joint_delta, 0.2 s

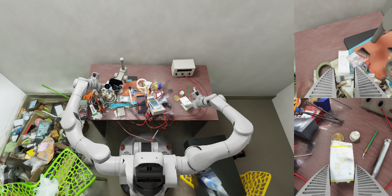R joints 50 -74 -145 -96 76 -34 19, 556 -370 69, 37 25 -90, 58 -82 1, 64. L joints 1 57 65 -67 -56 56 -25, 713 387 115, 51 -19 -84, -36 -93 0, 49. Camera -105 27 1388, 48 -2 -88, 0 -100 2

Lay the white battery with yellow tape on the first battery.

R455516500521504537492486 L500500500500500500500499
